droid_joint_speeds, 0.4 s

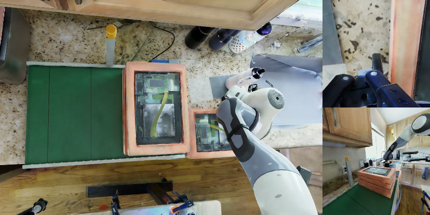R joints -31 29 2 -109 1 137 -121, 548 -311 37, 0 1 -100, -100 0 0, 53. Camera 452 199 934, 13 -25 -96, -4 -97 24

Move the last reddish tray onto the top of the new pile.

[0.00, 0.00, 0.00, 0.00, 0.00, 0.00, 0.00, 0.39]
